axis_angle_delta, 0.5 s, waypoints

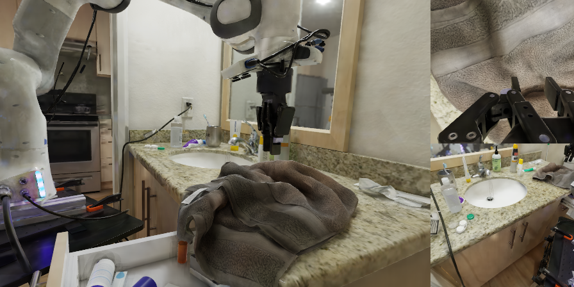R 607 260 126, 1 2 -100, -73 68 1, 35. Camera 813 -241 205, -57 81 -14, 81 58 4

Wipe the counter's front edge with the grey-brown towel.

position: 1.0 -1.1 -0.5; rotation: -0.84 0.44 -0.30 2.0
